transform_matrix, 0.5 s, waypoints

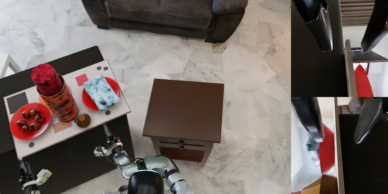R 312 193 999, 85 52 0, 0 -1 -100, 44. L 153 516 995, 90 44 0, -1 1 100, 45. Camera -102 -10 2057, 48 3 -88, 3 -100 -1
right matrix: 0.523 0.004 0.852 0.312 -0.852 -0.010 0.523 0.193 0.011 -1.000 -0.002 0.999; gripper: 0.044
left matrix: -0.442 -0.010 0.897 0.153 0.897 0.013 0.442 0.516 -0.016 1.000 0.003 0.995; gripper: 0.045

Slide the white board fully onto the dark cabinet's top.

right matrix: 0.511 -0.001 0.860 0.304 -0.860 -0.003 0.511 0.188 0.002 -1.000 -0.003 0.999; gripper: 0.045
left matrix: -0.444 -0.016 0.896 0.143 0.896 0.011 0.444 0.513 -0.017 1.000 0.009 0.998
